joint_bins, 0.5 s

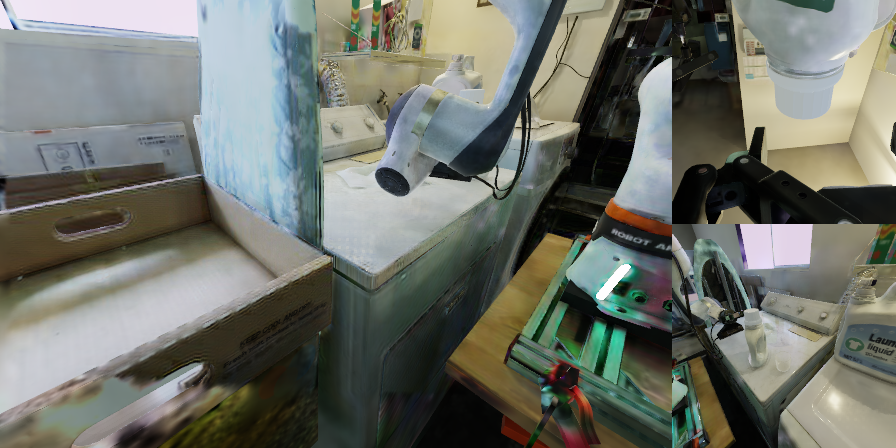R joints 25 15 11 -145 -74 62 157, 384 -56 195, 18 -93 30, 98 18 -5, 88. Camera 49 639 247, 66 -59 -46, -67 -74 -1

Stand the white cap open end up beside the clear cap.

128 130 128 125 127 126 138 254
